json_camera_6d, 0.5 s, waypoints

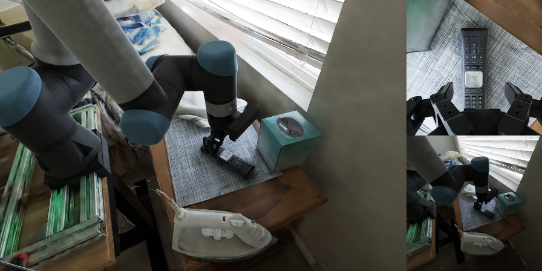R 64 33 602, 13 66 74, -66 61 -43, 75. Camera 559, -13 -66 -74
{"arm": {"position": [0.064, 0.033, 0.602], "rotation": [0.742, 0.433, -0.512, -0.659, 0.614, -0.434], "gripper": 0.075}}

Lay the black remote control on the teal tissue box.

{"arm": {"position": [0.072, 0.068, 0.647], "rotation": [0.741, 0.429, -0.516, -0.659, 0.611, -0.439], "gripper": 0.075}}
